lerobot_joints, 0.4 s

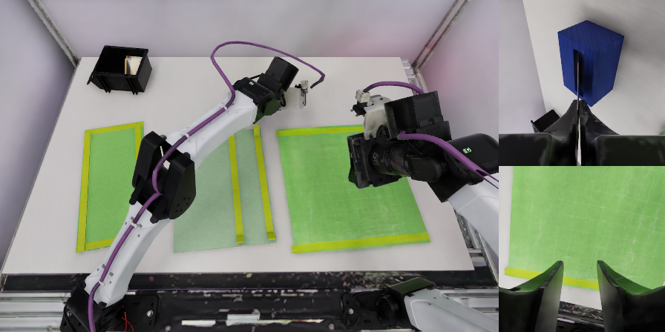R joints 15 69 63 -53 0 0, 260 -232 170, 50 14 -86, 27 -96 0, 35. L joints -39 150 138 -39 -28 57, 547 -2 83, 73 1 -69, -69 -8 -72, 0. Camera 3 8 709, 45 -1 -89, -1 -100 1
{"right_j1.pos": 14.7, "right_j2.pos": 68.7, "right_j3.pos": 62.9, "right_j4.pos": -53.0, "right_j5.pos": 0.0, "right_j6.pos": 0.0, "right_grip.pos": 43, "left_j1.pos": -39.2, "left_j2.pos": 149.8, "left_j3.pos": 138.0, "left_j4.pos": -39.0, "left_j5.pos": -28.2, "left_j6.pos": 56.6, "left_grip.pos": 0}

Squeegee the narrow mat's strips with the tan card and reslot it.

{"right_j1.pos": 14.7, "right_j2.pos": 68.7, "right_j3.pos": 62.9, "right_j4.pos": -53.0, "right_j5.pos": 0.0, "right_j6.pos": 0.0, "right_grip.pos": 44, "left_j1.pos": -40.0, "left_j2.pos": 146.5, "left_j3.pos": 133.2, "left_j4.pos": -36.9, "left_j5.pos": -28.4, "left_j6.pos": 56.1, "left_grip.pos": 0}
